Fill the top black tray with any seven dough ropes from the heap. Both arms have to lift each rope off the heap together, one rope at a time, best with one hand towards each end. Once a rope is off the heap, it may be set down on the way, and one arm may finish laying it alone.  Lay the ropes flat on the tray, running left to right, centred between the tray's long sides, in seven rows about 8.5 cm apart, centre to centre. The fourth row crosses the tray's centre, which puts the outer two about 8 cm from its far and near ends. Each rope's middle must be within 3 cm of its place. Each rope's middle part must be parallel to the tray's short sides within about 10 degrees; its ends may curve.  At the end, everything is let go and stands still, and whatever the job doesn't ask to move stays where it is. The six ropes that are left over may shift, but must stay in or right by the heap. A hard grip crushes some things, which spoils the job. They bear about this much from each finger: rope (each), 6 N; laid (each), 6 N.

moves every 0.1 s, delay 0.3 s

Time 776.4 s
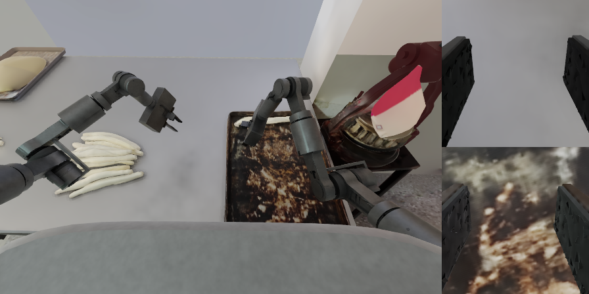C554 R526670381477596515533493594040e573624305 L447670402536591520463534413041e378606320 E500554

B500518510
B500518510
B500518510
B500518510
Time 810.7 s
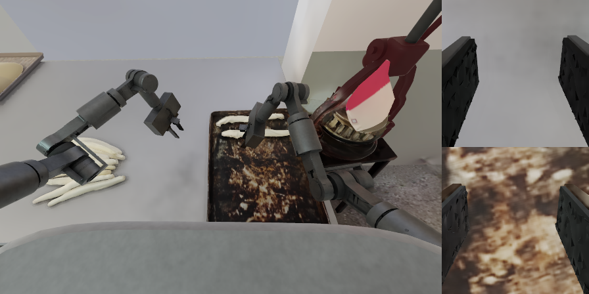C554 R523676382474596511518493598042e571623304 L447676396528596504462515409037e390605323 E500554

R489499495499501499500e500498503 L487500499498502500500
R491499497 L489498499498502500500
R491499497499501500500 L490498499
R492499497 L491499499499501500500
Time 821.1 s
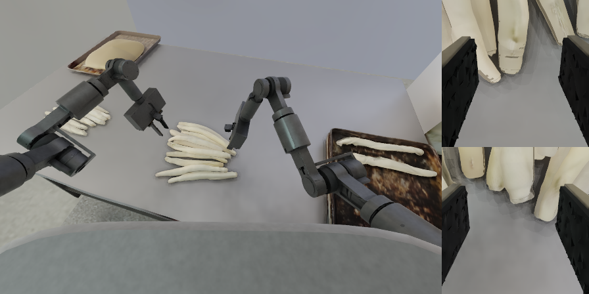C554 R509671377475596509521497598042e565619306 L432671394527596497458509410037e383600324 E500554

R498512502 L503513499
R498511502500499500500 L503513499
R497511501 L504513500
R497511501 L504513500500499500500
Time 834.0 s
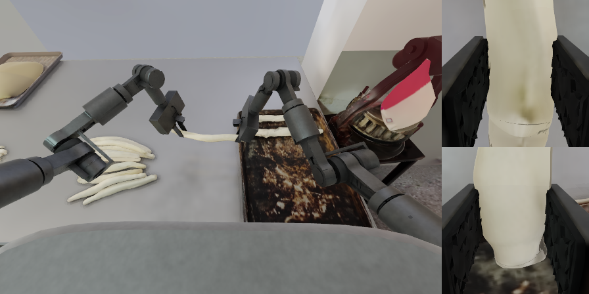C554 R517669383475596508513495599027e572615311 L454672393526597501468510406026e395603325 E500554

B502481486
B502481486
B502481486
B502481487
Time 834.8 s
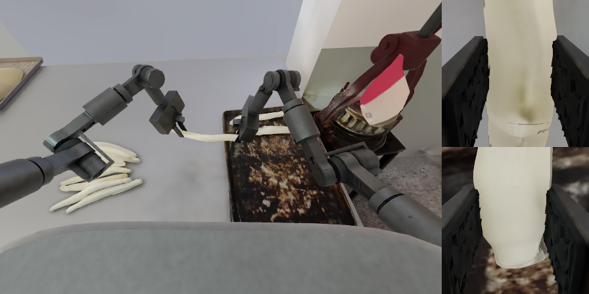C554 R517669383475596508513495599027e572615311 L454672393526597501468510406026e395603325 E500554

B503481486
B503481486
B503481486
B503481486
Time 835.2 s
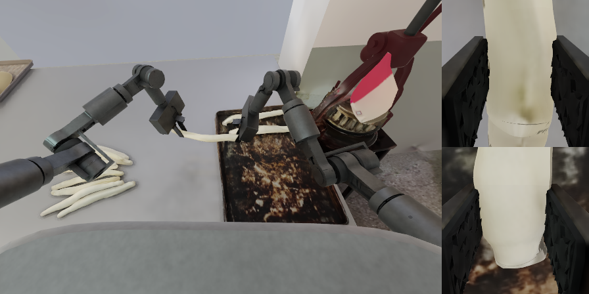C554 R517669383475596508513495599027e572615311 L454672393526597501468510406026e395603325 E500554

B503481487
B503486490
B502491494
hold
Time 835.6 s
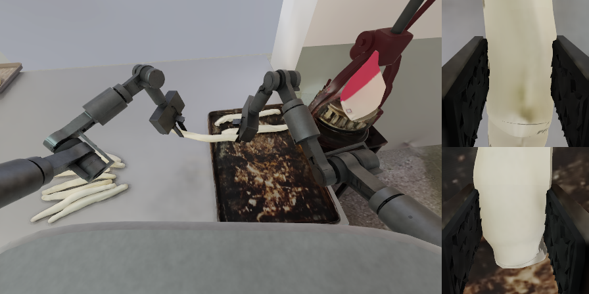C554 R517669383475596508513495599027e571615312 L454672393526597501468510406026e395603324 E500554

hold
hold
hold
R506500501 L506500500
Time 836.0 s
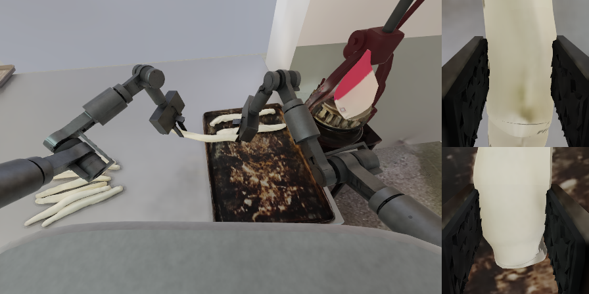C554 R517669383475596508513495599027e572615311 L454672393526597501468510406026e396603325 E500554

R512501502500499500500 L511500500500499500500
R513501503 L513500500
R513501503501499500500 L513500500501499500500
R513501503 L514500500
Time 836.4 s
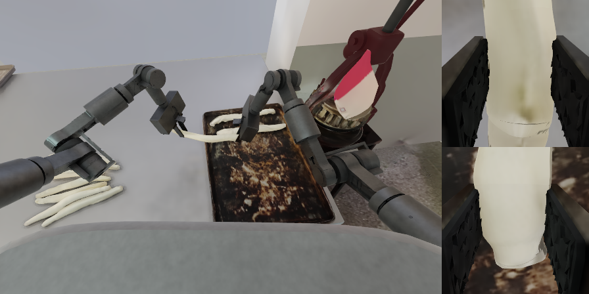C554 R519668384474596508512495599027e573615312 L456672393526597502469510406026e397603325 E500554

R513501502500499500500 L513501500500499500500
R513500503500498500500 L513500500500498500500
R513501503 L513500500
R513501503 L512500501501499500500
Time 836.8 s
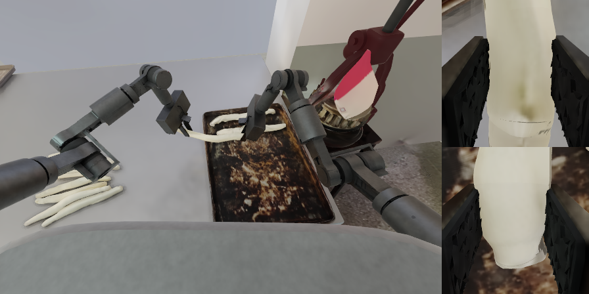C554 R524669385474596509510494599027e577616312 L462672393526596503470511405026e401603325 E500554

R513501503501499500500 L512501500
R514501503 L513501499501498500500
R513501503500498500500 L512500500
R513501503 L512500500
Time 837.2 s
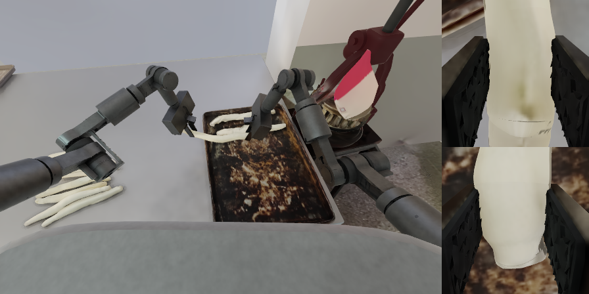C554 R529669386474596509508493599027e580617312 L467671393526596504472512405026e404603325 E500554

R514501504501499500500 L513501500500498500500
R513501504501499500500e502502498 L513501499
R513501503500498500500e502501499 L512500499501499500500
R513501503 L513500500501498500500
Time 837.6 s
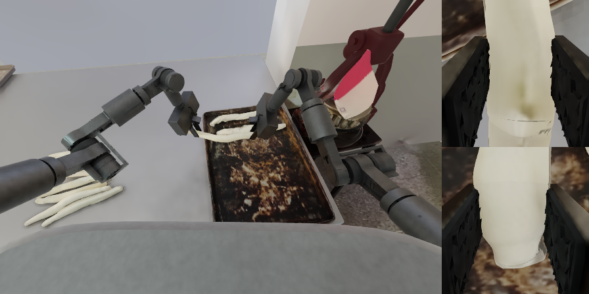C554 R535669388474596510506492599027e583617313 L473672393526596505475512404026e408603325 E500554

R512501503501498500500 L512501500
R513501503 L513500499501499501500e505494503
R514501503500498500500 L513500499501498501500e504494503
R513501503 L511500500
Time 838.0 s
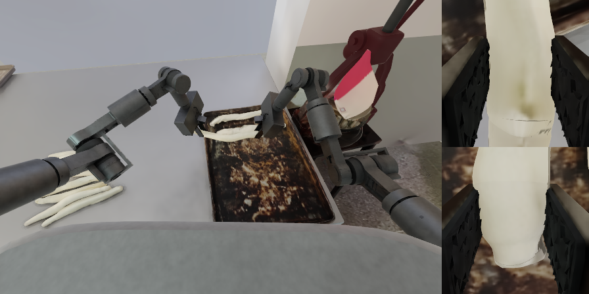C554 R540669389473596510503491600027e586618313 L478672393526596507477513404026e411603325 E500554

R513501504501499500500 L512501500500498500500
R514501504501498500500 L514500500
R513500504 L512500499501498500500
R513500504501499500500e502500500 L512500499
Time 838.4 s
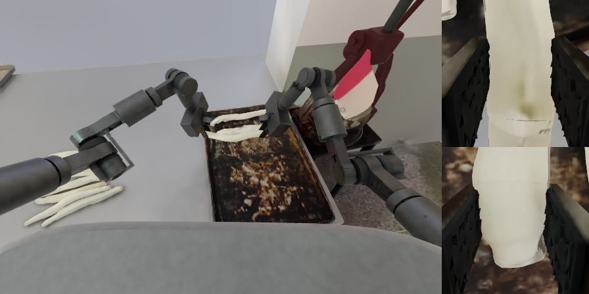C554 R545669391473596510501490600027e589618313 L483672392525596508480514403026e414601325 E500554

R514501504501498500500e502501499 L513501499501499500500
R512502502 L513501500501498500500
R513501503500499500500 L512501500
R514501504500498500500 L513500499500498500500
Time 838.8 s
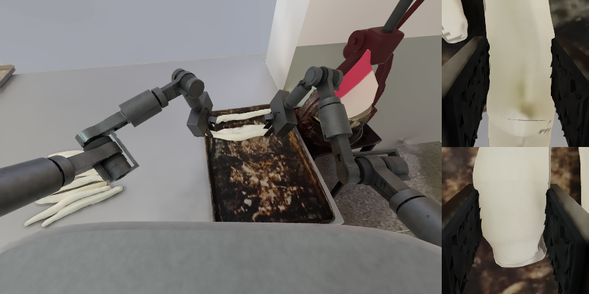C554 R551669392472596510498489599027e591618314 L489671392525596510482515403026e418600325 E500554

R513501503 L512500499
R513500503501499500500 L512500500501499500500
R514500504501498501500 L513500500501498501500
R514501503 L513501500
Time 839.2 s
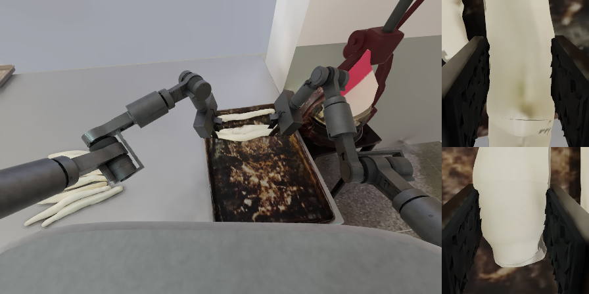C554 R556670393472596509495489599027e594617314 L494672392525596511485515402026e423600324 E500554

R514502503500498500500e502499500 L514501499501498500500
R513503504e502499500 L514502499e508495500
R512503503501499500500 L511502500e508494500
R512505503 L510504500500499500500
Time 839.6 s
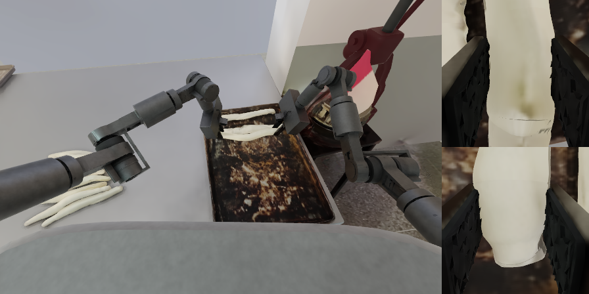C554 R562670395471595510492488599027e597617314 L500672392524596513488517402026e428598324 E500554

R512507503500499500500 L512506500501498500500
R511507502500498500500 L511507499
R508509502 L508509499500499500500
R507512503501499500500 L506512499500498500500
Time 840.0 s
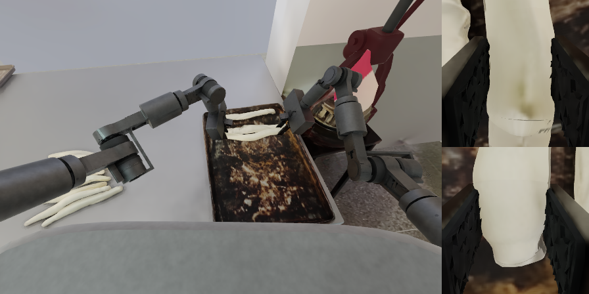C554 R567672396471595509491488599027e599617314 L504674392524596515489518402026e432597323 E500554

R506511502 L506511499
R504512501500499500500 L504512498501499501500
R503514501 L502514498
R502513501500499500500 L501513498500499500500
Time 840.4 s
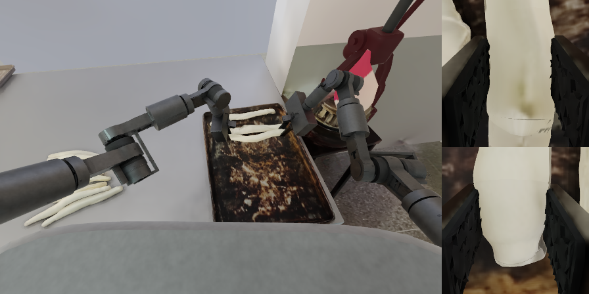C554 R570676397471595510489486598027e601617314 L508678392524596515492518402026e435597322 E500554

R502513501 L500512499
R502514501e495502498 L499514499
R502513500500499500500e495502498 L498514499
R501511500 L498511499
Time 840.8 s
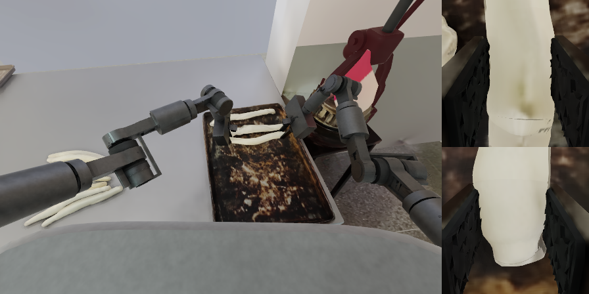C554 R570681398470595510487486598027e601618314 L508683392523596517493519402026e437598321 E500554

R501509500 L498509499
R501507499 L499506500
R501505499 L500505500
R500503500500500500513 L500503500500499500510
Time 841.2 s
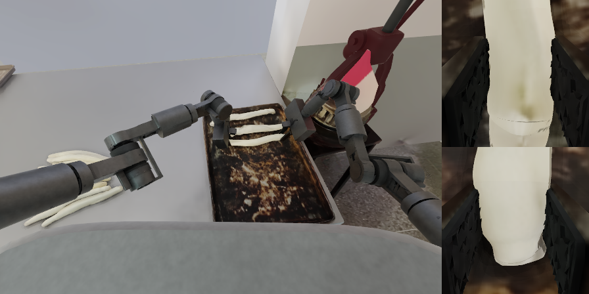C554 R571685398470595510487486598027e601618313 L508687391523596517493519402026e438599320 E500554

R500502500500500500513 L500501500500499500510
hold
hold
hold
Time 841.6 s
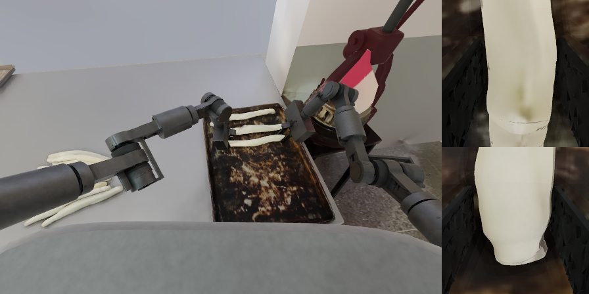C554 R571687398470595510487486598040e601619313 L507689391523596517494519402035e438599320 E500554

hold
R502494499 L498495499
R504489498 L497489498
R504487499 L496487498
R502487499 L495488498500501500506
R500487497 L494488498500501500506
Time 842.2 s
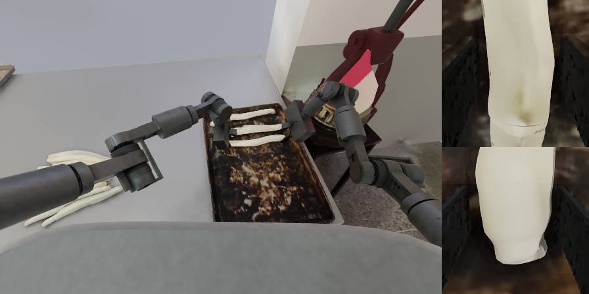C554 R572685398470595510486486598040e601619313 L508686391524596517494519402035e437600320 E500554

R499488497 L493488498
R495491497 L492489498
R491492496500501499500 L491490498
R489493496499502499500 L490491498499499500500
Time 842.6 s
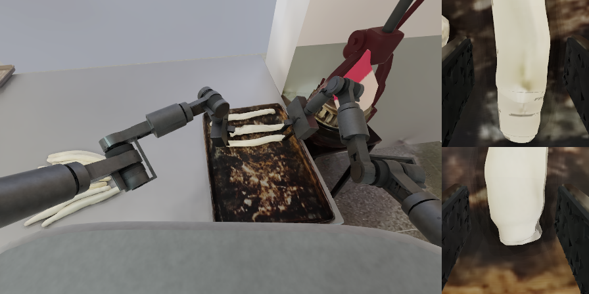C554 R572679397471595510487486598040e601619313 L505681390524596517493519402041e432602321 E500554

R487495495499502500500 L489492499
R487497495499502500500 L488493499
R488498496499502500500e486503497 L487494498499500500500
R488499495499502500500e486503496 L486497498498499500500
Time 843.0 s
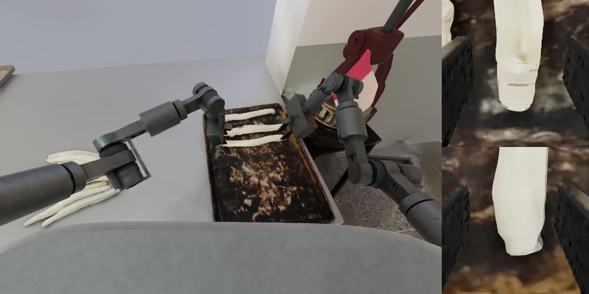C554 R568676395471595510489486598040e598619313 L502677389523596516493519402041e427603322 E500554

R486500495499503500500 L486499498
R486500495 L486499498499500500500
R486500495499502500500 L485500498498500500500
R487501495499503500500 L485500498
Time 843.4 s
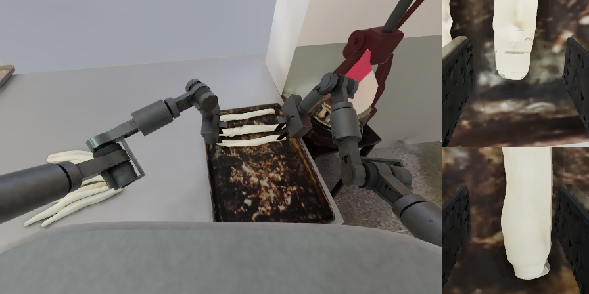C554 R563676393472595510493488599040e594620312 L496675389523596515494517402041e422604323 E500554

R487500495499503500500 L486500498499499500500
R487500495499503500500 L486501498498499500500
R487500495 L486501498
R487501494499502500500 L486500498498500499500
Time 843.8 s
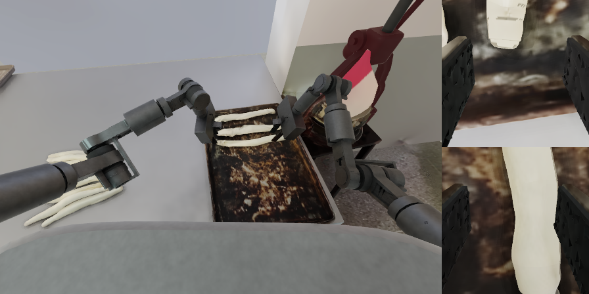C554 R557676391472595509497489599040e590621310 L490674388523596513495515401041e416606323 E500554

R487501495498503500500 L486501498
R487500495499503500500 L485501498
R487500495499503500500 L486500498498500500500
R487501495499503500500 L486500498
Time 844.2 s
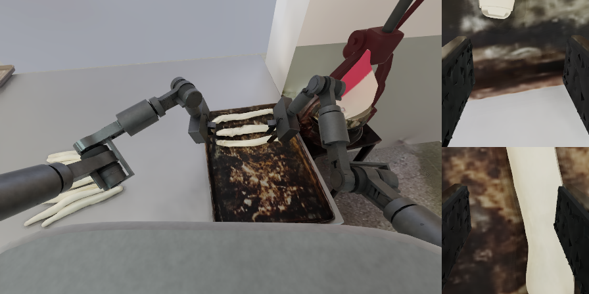C554 R552676389472596509501491600040e586622309 L484675387524596511496512401041e412607323 E500554

R487500495499503499500 L486500498498499500500
R487500495499503499500 L486501498
R487500495499503500500 L486501498
R487500495499503500500 L486500498498500499500
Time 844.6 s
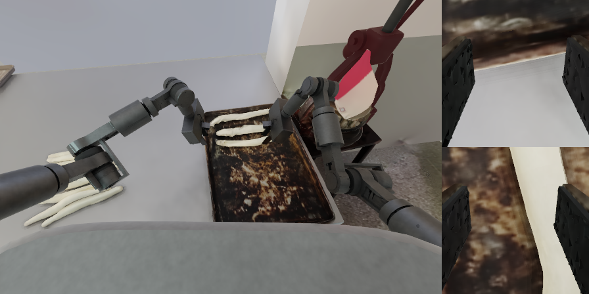C554 R547676387473596509505493600040e583623308 L478675386524597508496510401041e407608322 E500554

R487500495499503500500 L485500498
R487500495499503500500 L485500498498499500500
R486500495499503500500 L486500498
R487501495499502500500 L487500498
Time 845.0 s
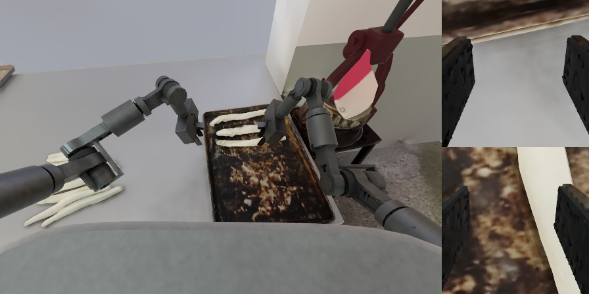C554 R541676385473596508510494599040e579623307 L473675386525597507497508400041e402609322 E500554

R487501495499502500500 L486501498498500500500
R487500495498503500500 L486501498
R487500495499503500500 L486500498499499500500e492505497
R492500497 L491500499
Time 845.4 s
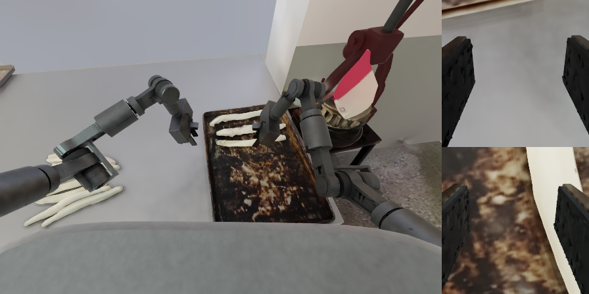C554 R536676383474596508514496599040e575623306 L467675384525597505497506400041e398610322 E500554

R492500497499501500500 L491501498499500499500
R489500496499502500500e498499501 L488500498
R487500495499502500500 L486500498498500500500
R489500495499502500500 L487500498
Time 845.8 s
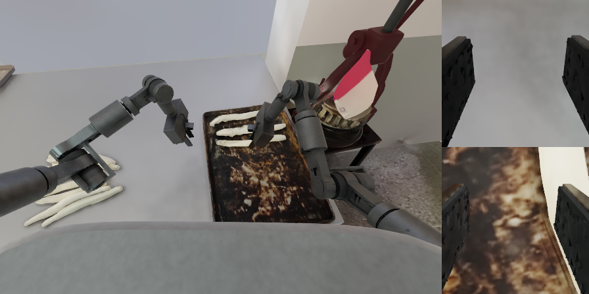C554 R532676381474596507517497599040e572623305 L462675384525597504498504400041e395610321 E500554

R489499496 L488500499
R490499496500501499500 L489499499
R491499497499502499500 L490499498499499500500
R492498497e501499502 L492498498
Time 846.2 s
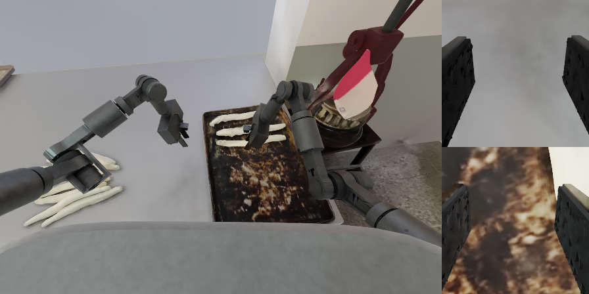C554 R527676379474596506519499598040e571622304 L457675383525597502498503400041e391611320 E500554

R493496498e503500502 L493497499
R495496499 L494497499
R495497499500501500500 L494497499
R495497498 L494498499
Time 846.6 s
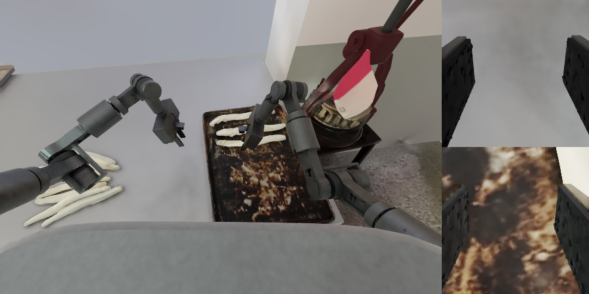C554 R523675378475597506521499598040e569622304 L453674383525597502499502400041e388611320 E500554

R496498498 L495498499
R497499499 L497498500499500500500
R495495498 L495495499
R492490497e502497503 L492491499
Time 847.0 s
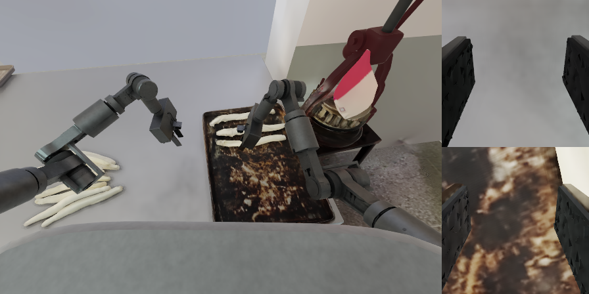C554 R521674377475597506522500598040e569621305 L451673383525597502499502400041e386610320 E500554

R492490497e502497504 L490490499
R496494499 L494494500
L498499500
hold
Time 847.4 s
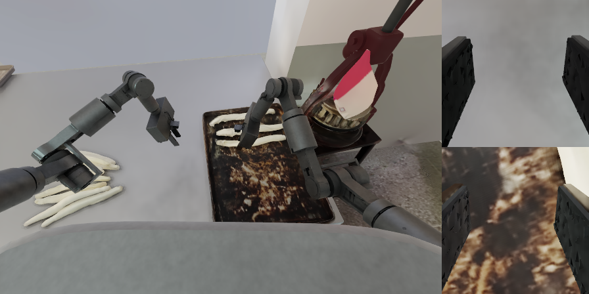C554 R518671376475597506522500598040e568621305 L448670382525597500499501400041e385610320 E500554

hold
B499504505
B497508509
B495513513
B494517515
B493518517
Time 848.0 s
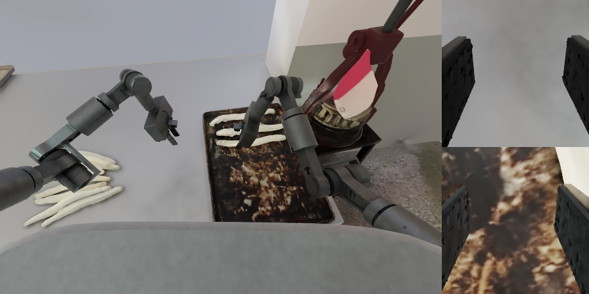C554 R518670376475597506522499598040e567620306 L448670382525597500499501400041e383610319 E500554

B493518518
B493518518
B493518518
B493518517
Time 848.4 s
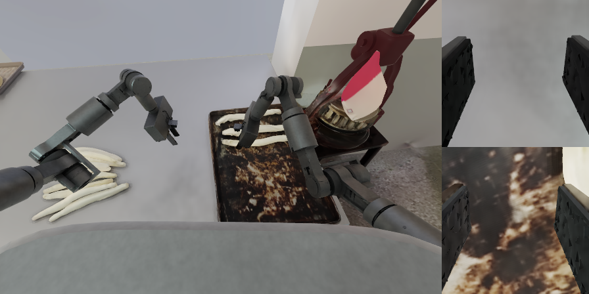C554 R518670376475597506522499598040e568620306 L448670382525597500499501400041e384610320 E500554

B492518517
B492518517
B493518517
B493518518
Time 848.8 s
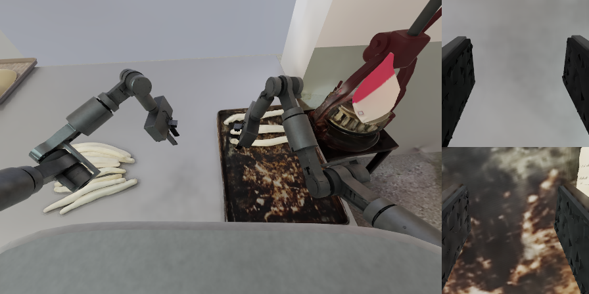C554 R518670376475597506522499598040e568620306 L448670382525597500499501400041e384610320 E500554

B494518518
B494519518
B494519518
B494519517
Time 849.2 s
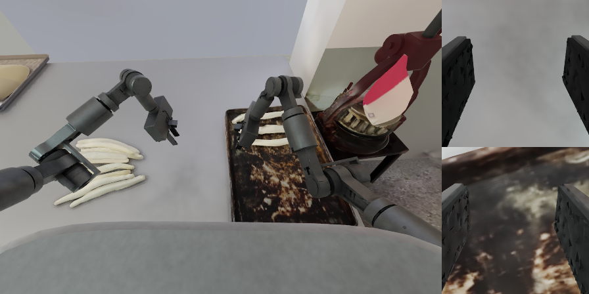C554 R518670376475597506522499598040e568620306 L448670382525597500499501400041e384610320 E500554

B494519517
B494518517
B494518517
B494518518
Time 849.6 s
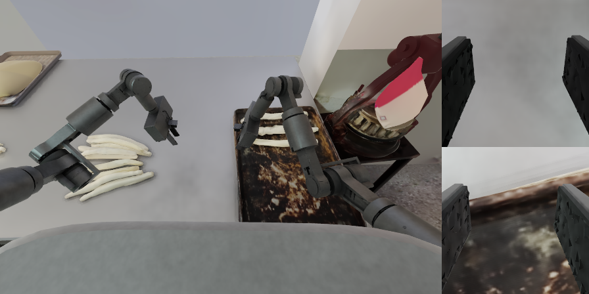C554 R518670376475597506522499598040e568620306 L448670382525597500499501400041e384610320 E500554

B494519518
B495519518
B495519518
B496519517
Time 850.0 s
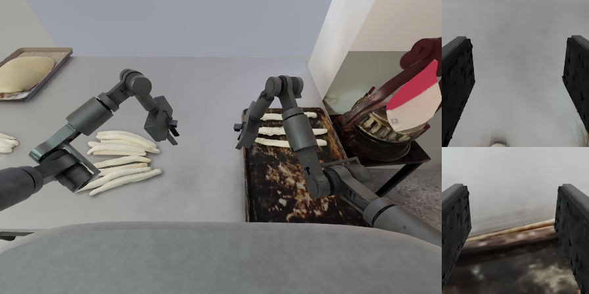C554 R518670376475597506522499598040e568620306 L448670382525597500499501400041e384610320 E500554

B496519517
B496519517
B496519517
B496519518
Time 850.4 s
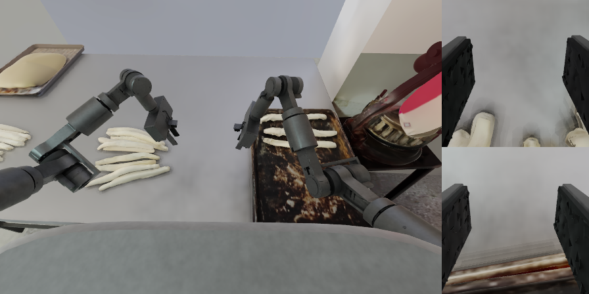C554 R518670376475597506522499598040e568620306 L448670382525597500499501400041e384610320 E500554

B496519518
B496519518
B496519518
B496519517
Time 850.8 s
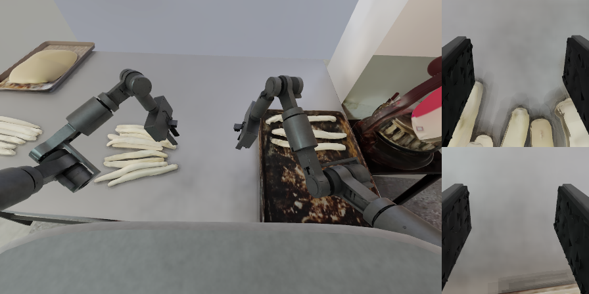C554 R518670376475597506522499598040e568620306 L448670382525597500499501400041e384610320 E500554

B496519517
B496519517
B497519517
B497519518
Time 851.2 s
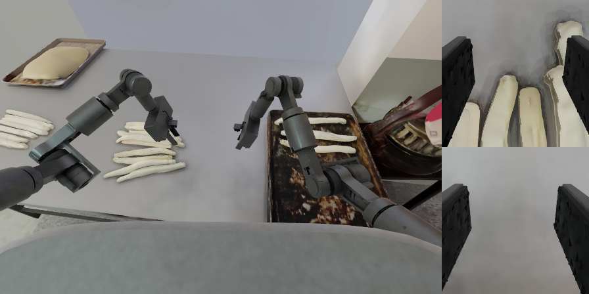C554 R518670376475597506522499598040e568620306 L448670382525597500499501400041e384610320 E500554

B498519518
B498520518
B498520518
B498520517
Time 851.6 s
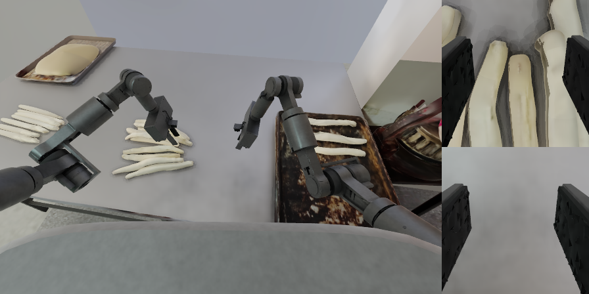C554 R518670376475597506522499598040e568620306 L448670382525597500499501400041e384610320 E500554

B497520517
B497519517
B497519517
B498519518
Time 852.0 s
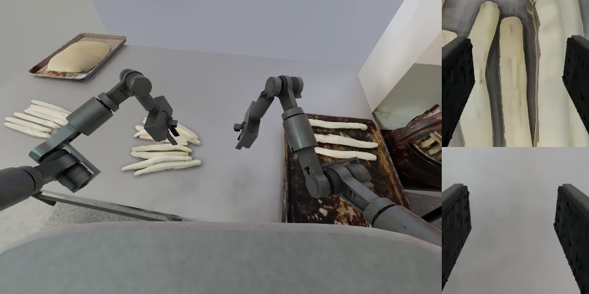C554 R518670376475597506522499598040e568620306 L448670382525597500499501400041e384610320 E500554

B499519518
B499519518
B499520517
B499520517
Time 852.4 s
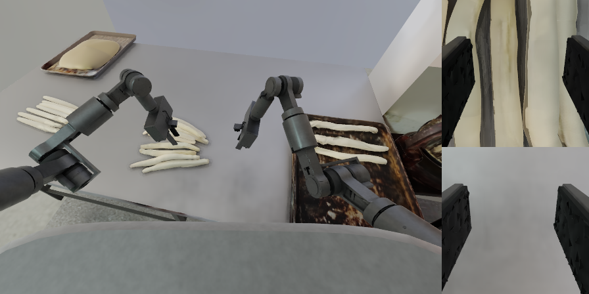C554 R518670376475597506522499598040e568620306 L448670382525597500499501400041e384610320 E500554

B499520517
B499520517
B499519518
B500519518
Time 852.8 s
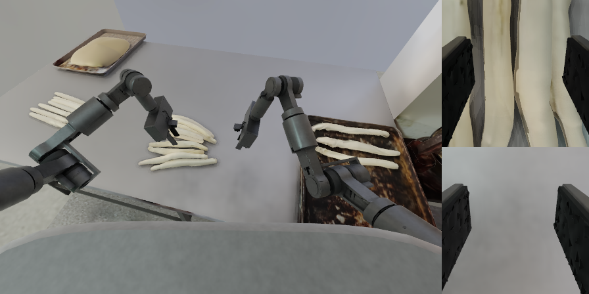C554 R518670376475597506522499598040e568620306 L448670382525597500499501400041e384610320 E500554

B500519518
B500519518
B500520517
B500520517
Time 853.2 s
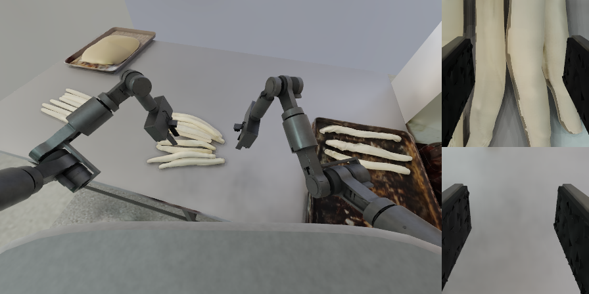C554 R518670376475597506522499598040e568620305 L448670382525597500499501400041e384610320 E500554

B500520517
B501519518
B501519518
B501519518
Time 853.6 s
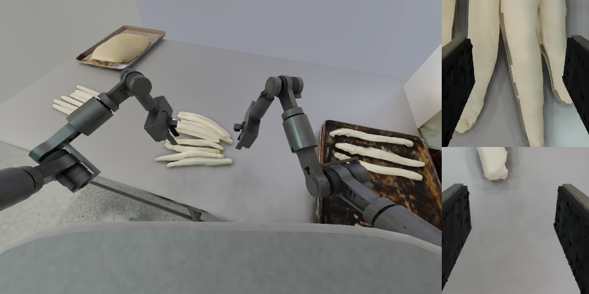C554 R518670376475597506522499598040e568620306 L448670382525597500499501400041e384610320 E500554

B501519518
B501520517
B501520517
B501520517
